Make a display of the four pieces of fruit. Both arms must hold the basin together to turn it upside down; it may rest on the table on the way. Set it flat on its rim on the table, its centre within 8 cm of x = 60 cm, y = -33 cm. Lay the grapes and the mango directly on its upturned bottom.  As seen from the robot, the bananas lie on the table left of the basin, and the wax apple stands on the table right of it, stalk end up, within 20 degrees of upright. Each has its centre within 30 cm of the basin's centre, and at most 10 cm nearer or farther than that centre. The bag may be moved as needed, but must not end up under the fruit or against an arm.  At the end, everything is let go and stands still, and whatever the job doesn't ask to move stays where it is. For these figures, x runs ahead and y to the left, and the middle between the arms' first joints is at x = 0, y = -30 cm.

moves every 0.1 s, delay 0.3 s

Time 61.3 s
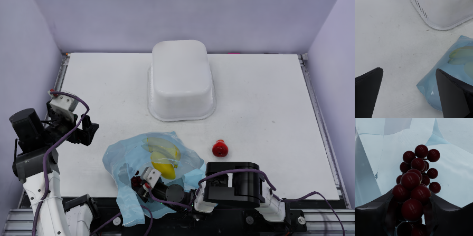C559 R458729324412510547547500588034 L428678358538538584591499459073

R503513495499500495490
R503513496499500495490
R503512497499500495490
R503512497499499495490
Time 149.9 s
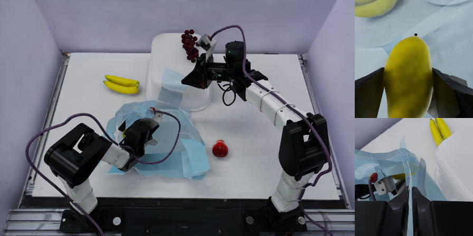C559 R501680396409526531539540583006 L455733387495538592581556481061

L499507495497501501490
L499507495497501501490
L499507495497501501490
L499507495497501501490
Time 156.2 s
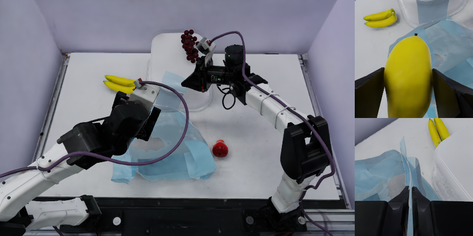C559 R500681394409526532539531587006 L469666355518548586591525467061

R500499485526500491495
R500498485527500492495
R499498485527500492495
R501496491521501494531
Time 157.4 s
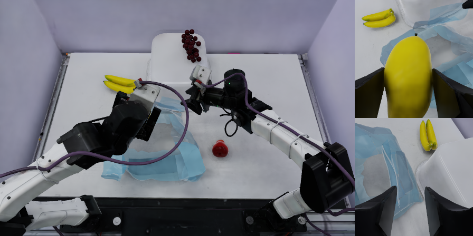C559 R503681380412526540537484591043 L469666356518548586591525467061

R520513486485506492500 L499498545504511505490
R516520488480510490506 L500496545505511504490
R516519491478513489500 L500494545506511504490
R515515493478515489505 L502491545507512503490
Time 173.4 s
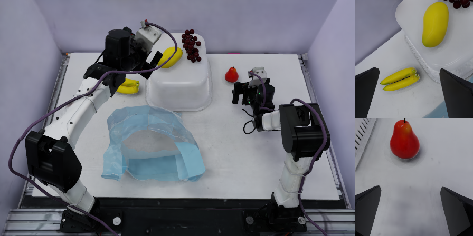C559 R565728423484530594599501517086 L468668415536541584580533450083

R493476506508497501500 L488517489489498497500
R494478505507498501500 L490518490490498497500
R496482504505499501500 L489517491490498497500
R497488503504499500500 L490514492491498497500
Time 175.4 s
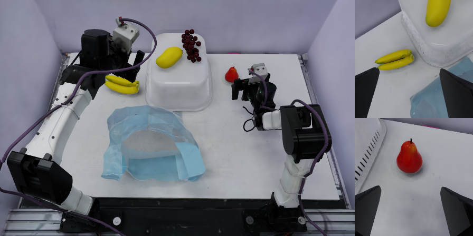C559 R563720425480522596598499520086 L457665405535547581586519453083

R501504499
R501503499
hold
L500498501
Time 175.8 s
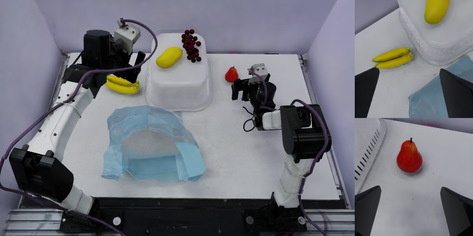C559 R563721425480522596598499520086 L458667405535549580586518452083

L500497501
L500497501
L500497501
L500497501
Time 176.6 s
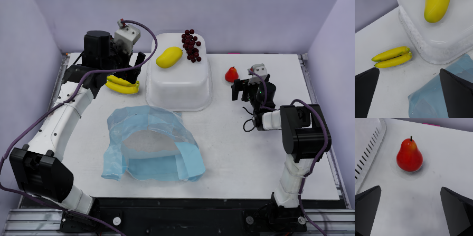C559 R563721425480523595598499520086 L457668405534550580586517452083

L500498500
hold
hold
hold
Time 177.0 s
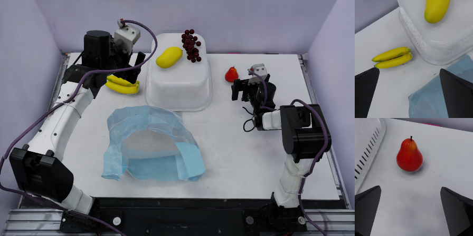C559 R563721425480523595598499520086 L457668406534549580586518452083

hold
hold
hold
hold
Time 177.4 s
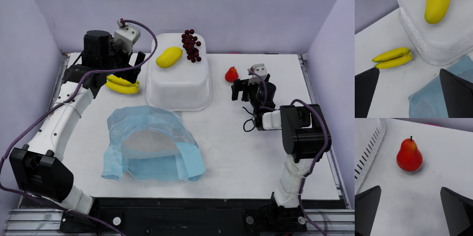C559 R563721425480523595598499520086 L457667406535549580586518452083

done
